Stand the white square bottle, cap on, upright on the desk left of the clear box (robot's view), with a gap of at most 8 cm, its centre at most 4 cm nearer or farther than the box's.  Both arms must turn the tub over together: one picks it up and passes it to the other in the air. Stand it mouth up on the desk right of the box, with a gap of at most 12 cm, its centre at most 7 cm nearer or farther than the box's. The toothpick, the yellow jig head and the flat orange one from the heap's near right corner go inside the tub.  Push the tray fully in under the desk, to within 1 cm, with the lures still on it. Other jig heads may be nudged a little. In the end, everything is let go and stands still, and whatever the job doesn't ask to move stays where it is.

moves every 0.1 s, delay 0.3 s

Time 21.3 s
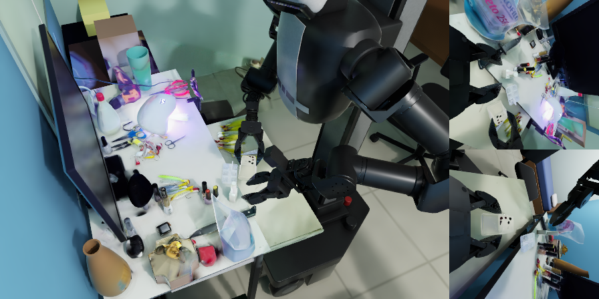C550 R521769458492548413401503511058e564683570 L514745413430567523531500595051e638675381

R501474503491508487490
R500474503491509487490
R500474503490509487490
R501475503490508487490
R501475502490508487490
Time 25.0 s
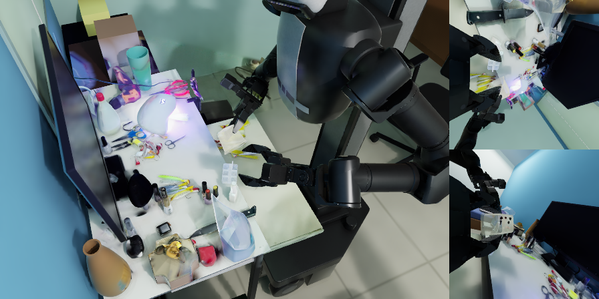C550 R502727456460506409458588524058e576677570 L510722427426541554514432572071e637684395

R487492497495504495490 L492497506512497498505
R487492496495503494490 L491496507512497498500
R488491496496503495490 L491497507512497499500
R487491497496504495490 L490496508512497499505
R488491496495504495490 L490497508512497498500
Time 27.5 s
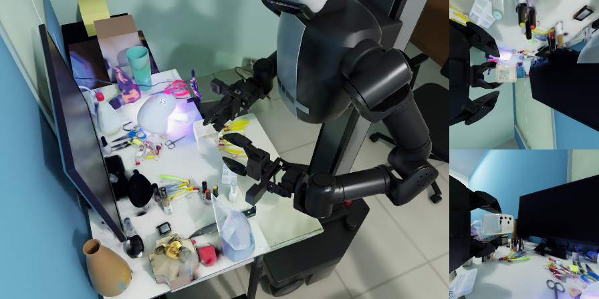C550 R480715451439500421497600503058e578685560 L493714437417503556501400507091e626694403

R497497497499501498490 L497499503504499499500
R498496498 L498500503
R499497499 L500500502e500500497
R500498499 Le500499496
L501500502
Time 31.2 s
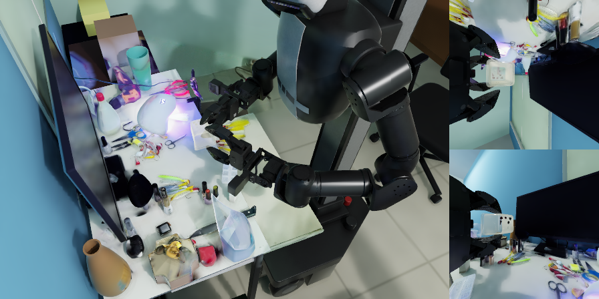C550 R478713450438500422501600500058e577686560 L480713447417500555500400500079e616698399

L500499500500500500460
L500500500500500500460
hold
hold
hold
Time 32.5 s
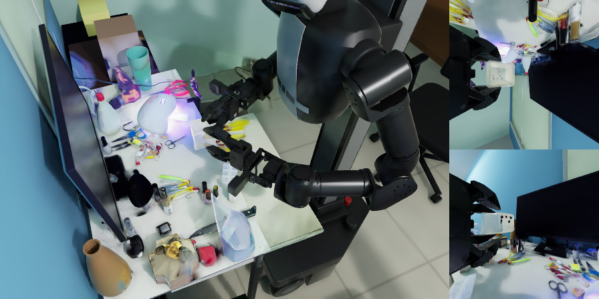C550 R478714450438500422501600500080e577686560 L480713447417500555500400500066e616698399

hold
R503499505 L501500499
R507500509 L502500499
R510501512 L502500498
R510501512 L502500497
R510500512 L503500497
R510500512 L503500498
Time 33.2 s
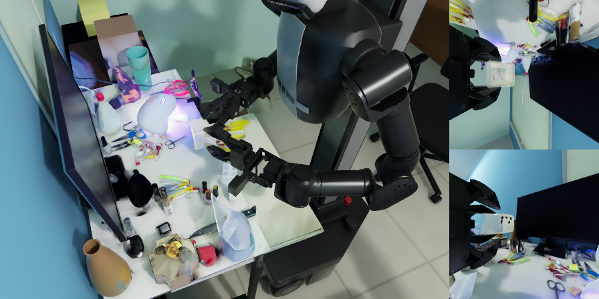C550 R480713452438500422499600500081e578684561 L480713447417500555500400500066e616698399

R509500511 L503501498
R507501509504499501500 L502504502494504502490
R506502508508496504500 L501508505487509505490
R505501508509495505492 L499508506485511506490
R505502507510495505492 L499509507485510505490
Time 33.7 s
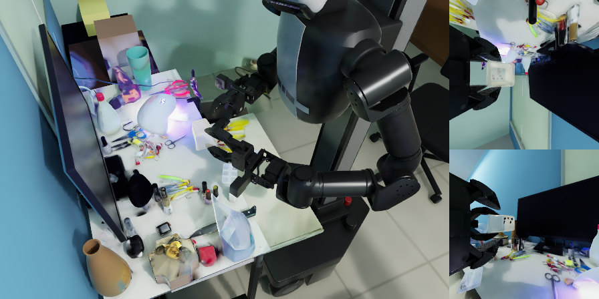C550 R484714458438500421499600501081e580679566 L482714446417501556500400501066e616697398

R506501507510495505490 L500509508485510505490
R506501507509495505493 L501509508485511505490
R507502507509495505492 L500509507485511505490
R507502507510495505495 L499509507485510505490
R506501507510495505493 L500509507485510505490
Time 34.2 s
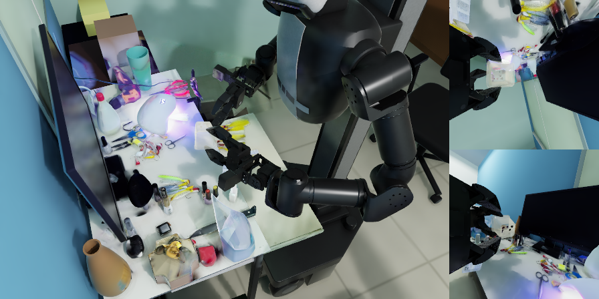C550 R486714462445509417488597519071e577673573 L482718450429511570513405529066e607697387

R506501507509495505495 L501508507485511505490
R506502507509495505492 L500507507485511505490
R506502507510495505494 L499507507485511506490
R506501507510495505492 L500508508485511506490
R506501507509495505495 L501508508485510505490
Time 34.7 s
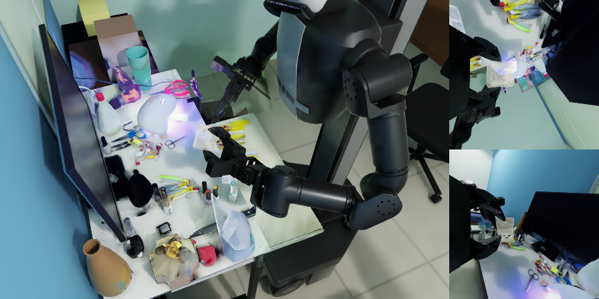C550 R488715465450518415477592533063e574668579 L482723453440524576527416548066e598696380

R507502507509495504493 L501508508485510505490
R507502507510495504495 L500508507485511505490
R506501507510495505493 L500508507485511505490
R506501507509495505494 L500507507485511506490
R507502507509495505492 L500508508485511506490
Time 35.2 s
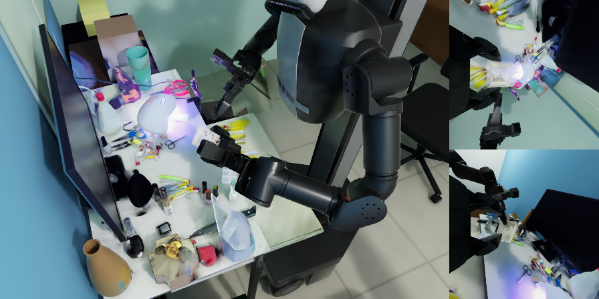C550 R491717470456530415464581547052e570660585 L482728456453543577546437563066e586693375

R507502507510495505494 L500508508485511505490
R506502507510495505493 L501507509485511505490
R506501507509495505495 L500507508485510506490
R507501507509495505493 L500508508485510506490
R507502507509495505494e491484508 L501508508485511505490
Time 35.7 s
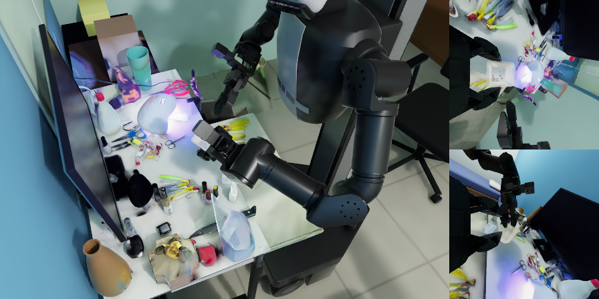C550 R493718473460539417453569556043e567654589 L482733459461558572561458567066e575690373

R506502507510495504492e490484507 L500508508485511505490
R507502507510495504495 L500508508485511505490
R506500507509495505493 L501510508485511505490
R506501507509495505495 L500511508486510505490
R505501505507496504492 L501513505490507503490
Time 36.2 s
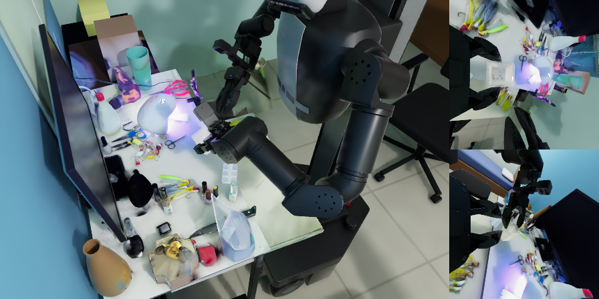C550 R495719477462550422442554562033e564647592 L482737462467573560576482562066e562687373

R505500503505497503494 L501515503494504502490
R505501503505497502500 L500516500496503501490
R504501503505497502500e492491503 L501516501497503501490
R503500502503498501500 L500511500497501501490
R505500503505497502500 L502508500
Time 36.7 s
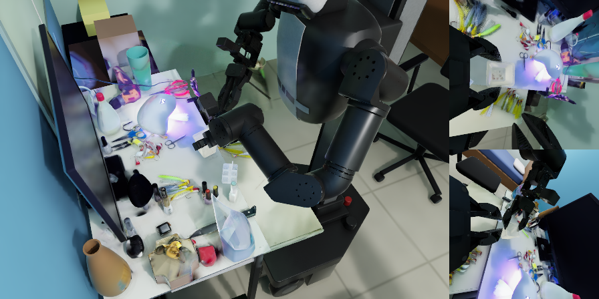C550 R497719480463557426434540564023e562643593 L482743465470581551584498554066e553684376

R505501506508496504500 L500506500e497497498
R504500503505497503500 L500506499500500500527e498496497
R503500501 L499503497499500500527
R502500500 L499502497499500500524
L500501499500500500512
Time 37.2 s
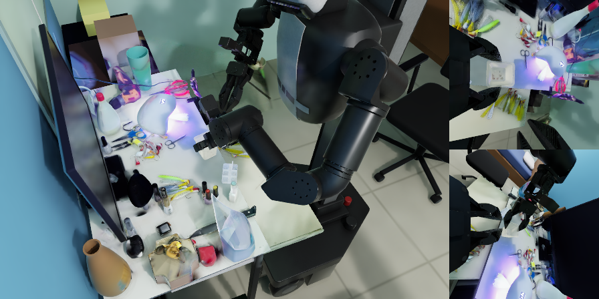C550 R498720482464562430429530564023e560640594 L482747466470582549585500552067e552683376

hold
R502500499 L500501498
hold
hold
L501496498
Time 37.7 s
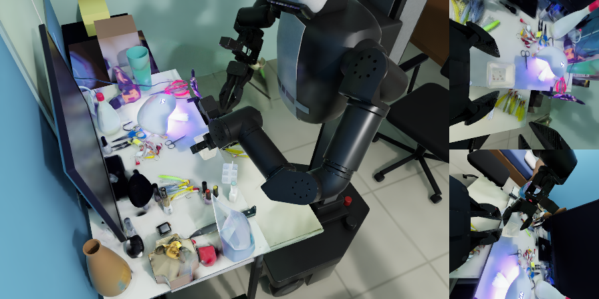C550 R498720482464562431429529563023e560639594 L482747465470582549585500552092e552683376

L502492497
L501489496
Re494496502 L500488496
Re493495502 L499489496
L499490497
R499501501 L499492498
R499500501 L500493498
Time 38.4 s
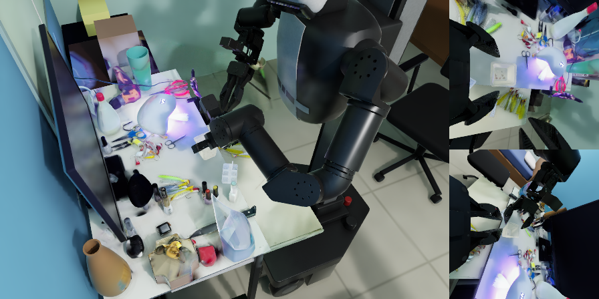C550 R499720482465562430429530563023e559639595 L483744463470582549585500552092e552682374

L500493498e496493495
L499493497e496492494
Re493496502 L499494497
Re492495502 L501495498
L500494498
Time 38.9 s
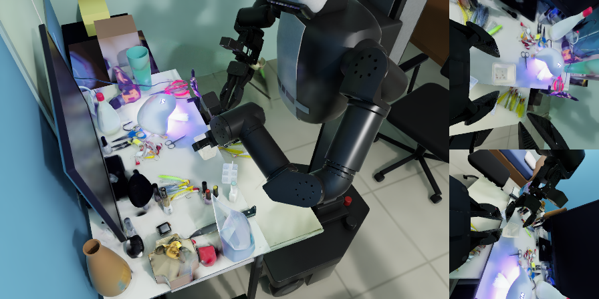C550 R499720482464562431429530563023e558638595 L484741463470582549585499552092e552681373

L499494498
L499494498
L500494498e496492495
L500494498e495491494
L499494497
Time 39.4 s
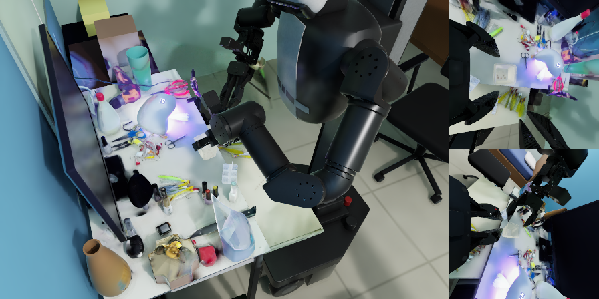C550 R499720482464562431429530563023e557637595 L484739462470582549585500552092e552679372

Re493496501 L500495498
Re492496501 L500495498
L499496498
L499497499
L499498500
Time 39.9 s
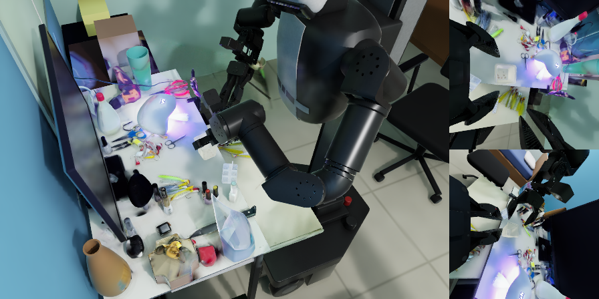C550 R499720482464562431429530564023e555636595 L485737461470582549585500552092e551677370

L499498500
L499498500
L499498500
hold
hold
hold
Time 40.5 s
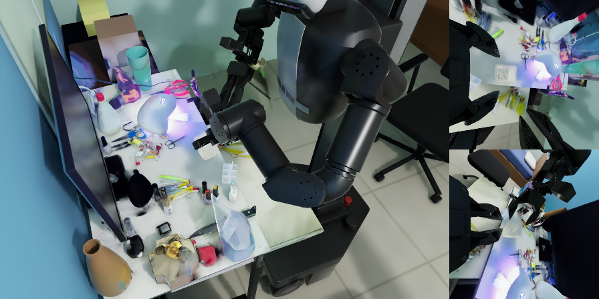C550 R499720482464562431429530563023e555636596 L484736461470582549585500552092e552677369

hold
L502498496501499500500e504501497
L507491486504497499500e518502488
L515483472507494499500e537501476
L522476458507492500500e553497468
L530473449505492501500e563490464
L536472447502494502500e566480465
L541474452498498503500e563472469
L542478462496501502500e553468475
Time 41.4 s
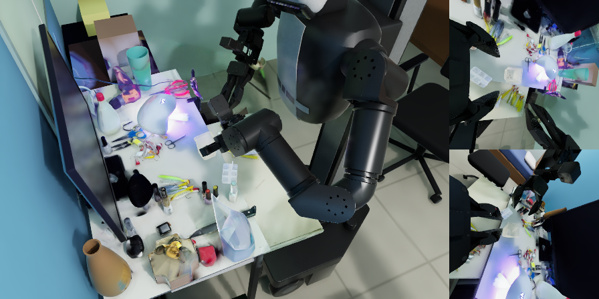C550 R499720482464562431429530563023e555636596 L492728448466577554581495559092e566676360

L537484474495502501500e539470482
L523491485496501501500e523479490
L510497494e509491496
L502500498
hold
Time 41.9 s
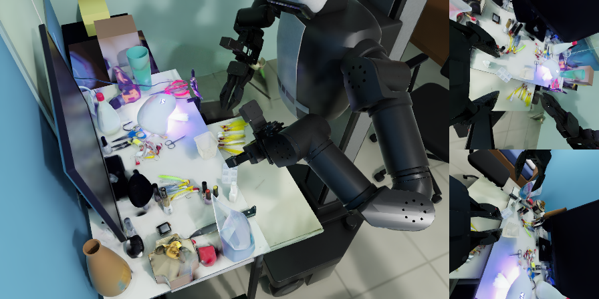C550 R499720482464562431429530563023e555636596 L511717430463578550580499560092e592664347

hold
hold
R500502502e498499500
R500509506503500500500e491498501
R502519511507499499500e481496502
R502526515509497499500e472495502
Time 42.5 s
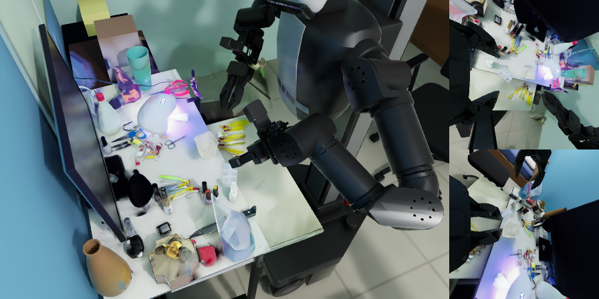C550 R499720482464562431429530564023e553636596 L512716429463579549580500560092e594662346

R503532518511496500500e464494501
R503538520512496501500e457496498
R505541520513495501500e451499495
R505543518513494501500e447504490
R506542512512493502500e445511485
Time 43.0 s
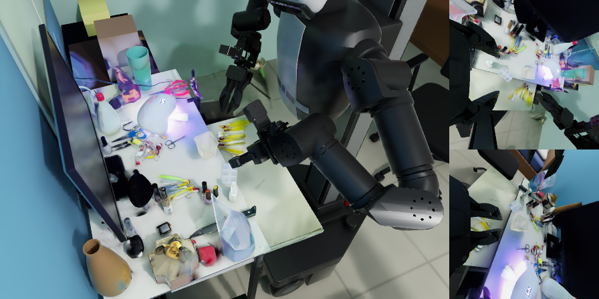C550 R498732489466572439427520565023e541634596 L512717429463579549580500560092e594662346

R507543505511492503500e446518479
R511542496509492503500e448526473
R515540487506492503500e453534468
R519537478504493503500e461539463
R524534470501494504500e469546460
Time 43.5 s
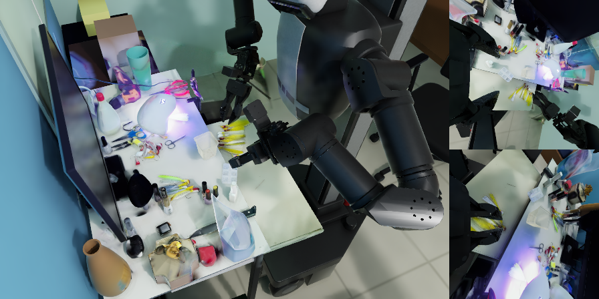C550 R500753496467582453420502560023e514640588 L512717429463579549580500560092e594662346

R530530461499495503500e479549457
R536526458498497502500e488550456
R538519453496499501500e497549456
R541514454495500500500e505546459
R541509456494501500500e511541461
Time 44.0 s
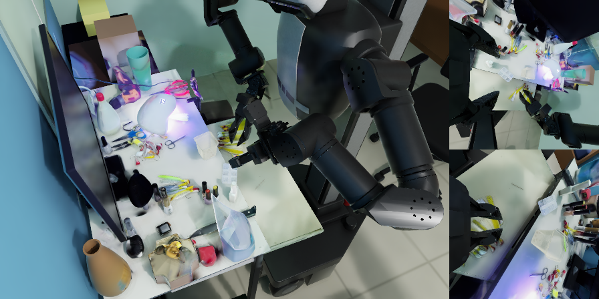C550 R509770481465581453415493552023e498661568 L512717429463579549580500560092e594662346

R539505459495502499500e514536465
R535501465496502499500e516530470
R529498471496503499500e515523476
R522498479497502499500e512516482
R513499488e507509490
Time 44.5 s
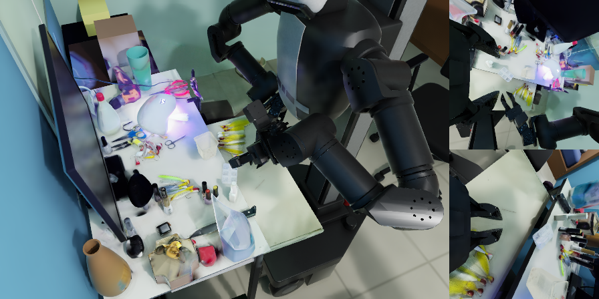C550 R528775459463576447416497554023e501682548 L512717429463579549580500560092e594662346

R504500495e503503497
hold
hold
hold
hold
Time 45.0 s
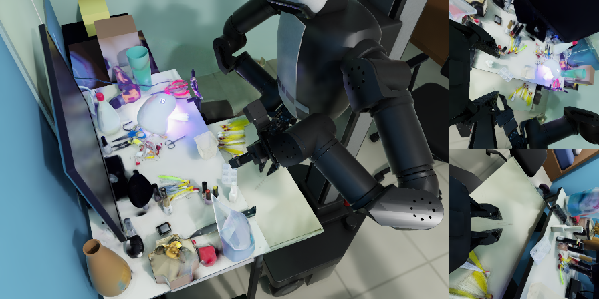C550 R536775451462575445418500557023e505689541 L512717429463579549580500560092e594662346

R497513494
R494525487
R494518491
R497511497
R499511499
R499510500
R500506500
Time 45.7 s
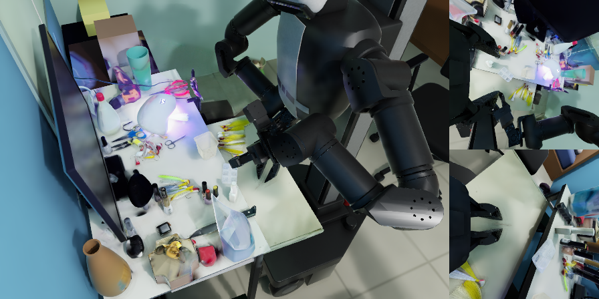C550 R534781448462574445417499556023e507691538 L512717429463579549580500560092e594662346

R500504501500500500477
R500504502500500500477
R499502504501501500486
R499502504
R499502504
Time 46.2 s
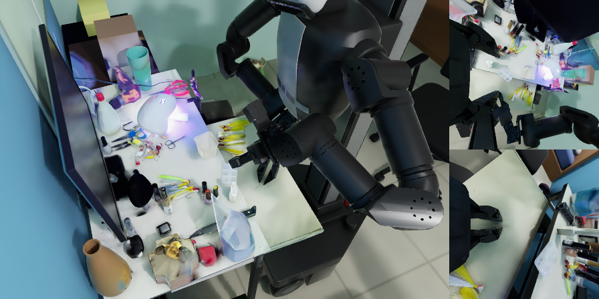C550 R534784447462574444417501556008e508692537 L512717429463579549580500560092e594662346

R500502503
R492483510501493500500
R484464516501486500500
R482472509500491501500
R491489500
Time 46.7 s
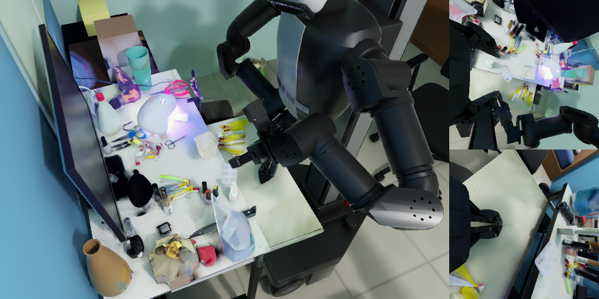C550 R535782449465575443415501553001e507690538 L512717429463579549580500560092e594662346

hold
hold
hold
hold
R495497509504496497509
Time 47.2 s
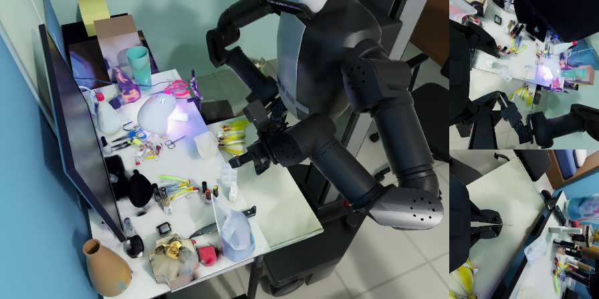C550 R530775451469574441411500546001e497680544 L512717429463579549580500560092e594662346

R489495517508491494500
R480491519509490495500
R480490517508490495500
R482488516508492495500
R481486516508494496500
R483480511508498496500
R483478510508502496500
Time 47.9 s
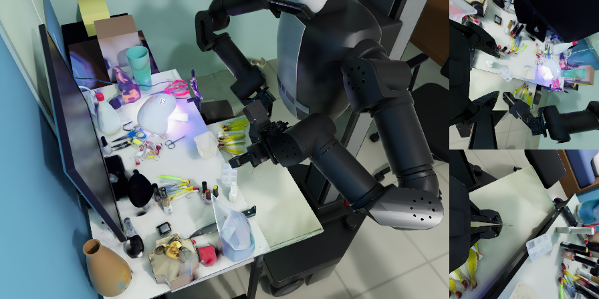C550 R526773460487585449405504531001e489669548 L512717429463579549580500560092e594662346

R483471504506505496500
R483468504506508497500
R483464501506511498500
R485463500507513497500
R485462499506513498500
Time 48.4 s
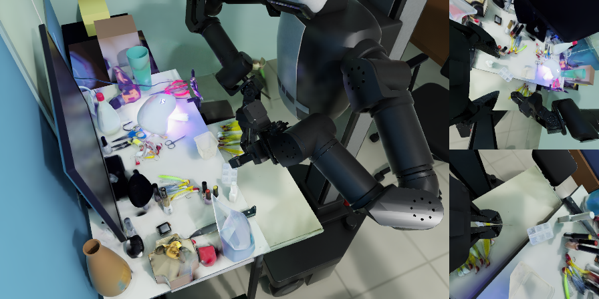C550 R519762467495593464406508534001e482655551 L512717429463579549580500560092e594662346

R484462500506513498500
R485462500506514497500
R484462499506514498500
R485462500506513498500
R485463500506513498500
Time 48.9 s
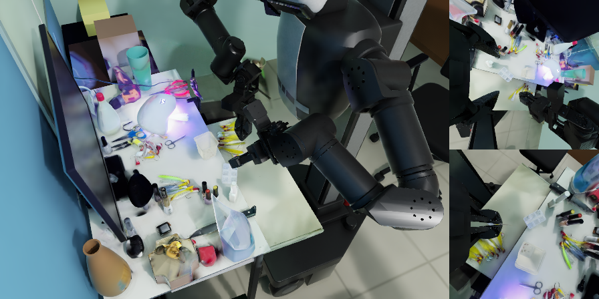C550 R513744469495598479418508556001e480646552 L512717429463579549580500560092e594662346

R483464500506513499500
R482466500506513498500
R478475497505511498500
R471484495504510499500
R468498493502507500500e496485491
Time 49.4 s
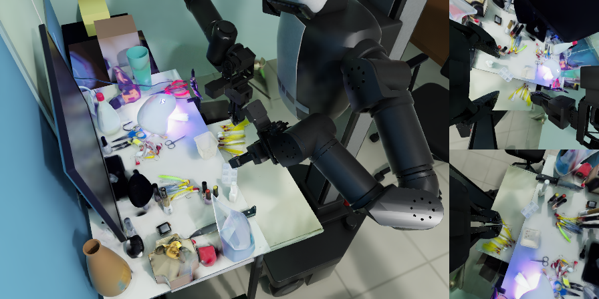C550 R508726471497600494434503575001e477637551 L512717429463579549580500560092e594662346

R468507492501505500500e495488490
R473509496502504500500
R479508496
R483508496
R486507497500501500500
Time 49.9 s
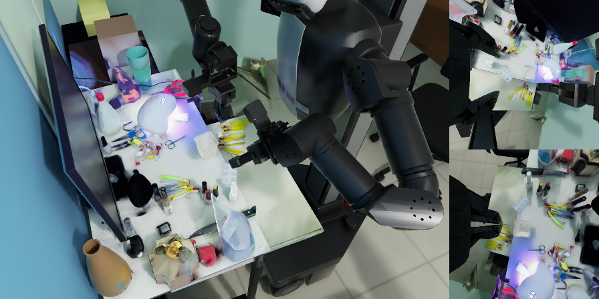C550 R494723469499600499445500583001e476630548 L512717429463579549580500560092e594662346

R489506498
R491506498501501500500
R493505498
R495504499500501499500
R496504500
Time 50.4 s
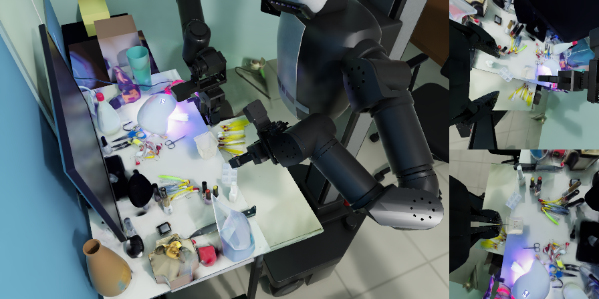C550 R487726467499600500446500584001e475631546 L512717429463579549580500560092e594662346

R495504500
R495504499
R496503499
R498502500
R499502500
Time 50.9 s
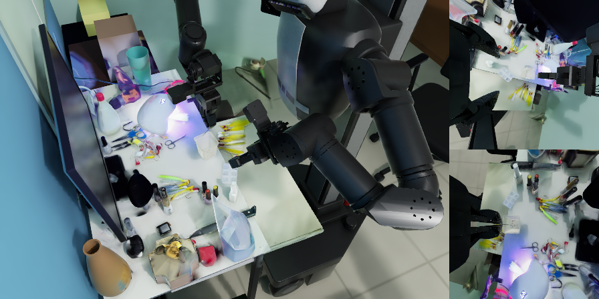C550 R484727466500600500447500585001e475631545 L512717429463579549580500560092e594662346

hold
hold
hold
hold
hold
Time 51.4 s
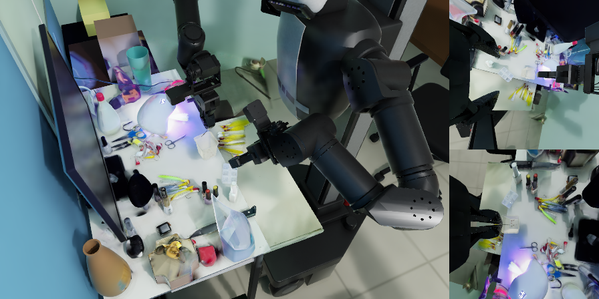C550 R484728466500600500447500585001e474632544 L512717429463579549580500560092e594662346

R499507500
R498514499
R500525500
R501533500
R502525502
R501525502
R499531499
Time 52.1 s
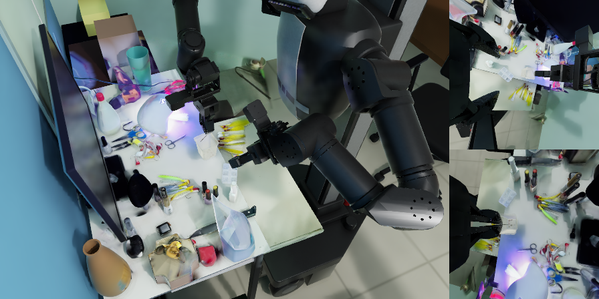C550 R483735465499600499447500585001e474634542 L512717429463579549580500560092e594662346

R502525502
R502514502
R499509499
R500506500500501500514
R500502500500501500508
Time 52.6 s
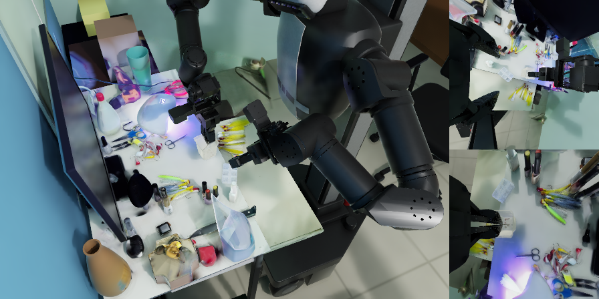C550 R483748466500600500447500585001e474640539 L512717429463579549580500560092e594662346

R499500500500501500505
hold
hold
hold
R500489500
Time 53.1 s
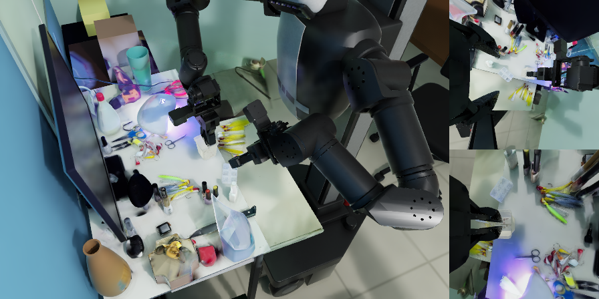C550 R483750466500600500447500585009e474641539 L512717429463579549580500560092e594662346

R500479500
R498462498500499501507
R498452498500499501507
R497468496498500501505
R497489497
R500498500
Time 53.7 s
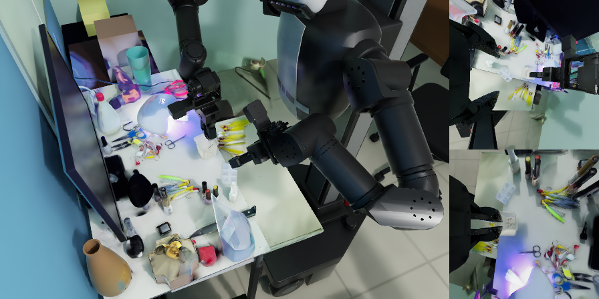C550 R484740466501600502448499585012e474638541 L512717429463579549580500560092e594662346

R500499500
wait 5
R490500504500505505500
R481501508500511510500
R481502510499513511500
R484503511499512511500
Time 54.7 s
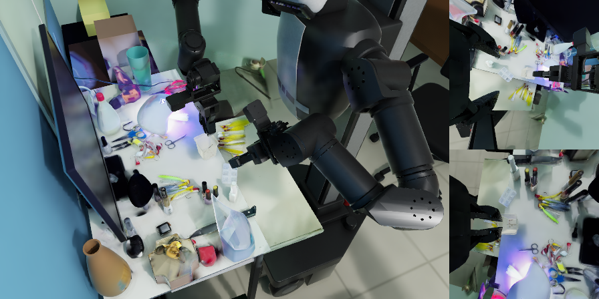C550 R482734466498600500449499586015e474634543 L512717429463579549580500560092e594662346

R484503512500512510500
R485504511500513510500
R483506510499513511500
R485508511499512510500
R485510512500512510500e498506494
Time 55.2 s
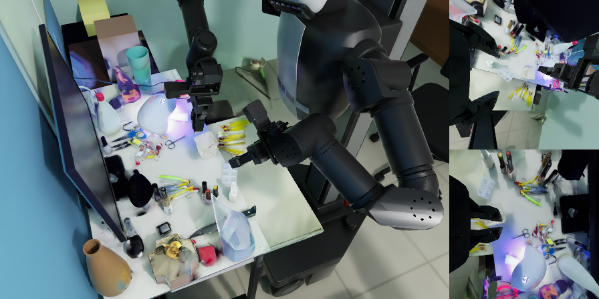C550 R469734471474597501475492597015e477637548 L512717429463579549580500560092e594662346

R484511511500513510500e496506489
R483511511500512511500
R482513511500512511500
R485518512500513510500
R483519511500513510500e496516476
